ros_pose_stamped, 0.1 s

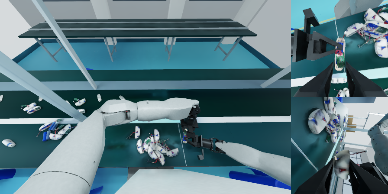R 295 -219 97, 25 95 -20, -1 21 98, 37. L 341 -220 135, -35 -4 -94, 22 97 -12, 33. Base. Head 0 54. Camera 160 59 791, 58 0 -81, 0 -100 0
right_pose: {position: {x: 0.2951, y: -0.2194, z: 0.0968}, orientation: {x: 0.075, y: 0.771, z: 0.623, w: 0.104}}
right_gripper: {position: 0.0373}
left_pose: {position: {x: 0.3411, y: -0.2202, z: 0.1352}, orientation: {x: -0.119, y: -0.977, z: 0.043, w: 0.172}}
left_gripper: {position: 0.0331}
base: {forward: 0.0000, left: 0.0000, turn_left: 0.000}
head: {pan: 0.000, tilt: 0.950}

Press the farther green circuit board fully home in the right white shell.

right_pose: {position: {x: 0.2955, y: -0.2195, z: 0.0989}, orientation: {x: 0.076, y: 0.769, z: 0.626, w: 0.102}}
right_gripper: {position: 0.0000}
left_pose: {position: {x: 0.3403, y: -0.2210, z: 0.1527}, orientation: {x: -0.145, y: -0.977, z: 0.046, w: 0.150}}
left_gripper: {position: 0.0345}
head: {pan: 0.000, tilt: 0.951}
